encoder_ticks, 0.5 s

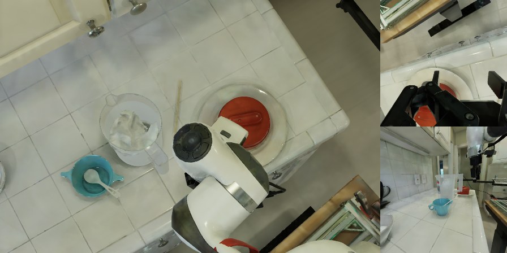R joints -8 -35 11 -157 -3 113 32, 301 -18 152, -17 -15 -97, 49 84 -21, 74. Camera 193 181 1492, 18 -16 -97, -67 -74 0
1956,1652,2168,264,2011,3338,2411,74

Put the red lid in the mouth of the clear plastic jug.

1806,1681,2160,284,2058,3391,2721,59
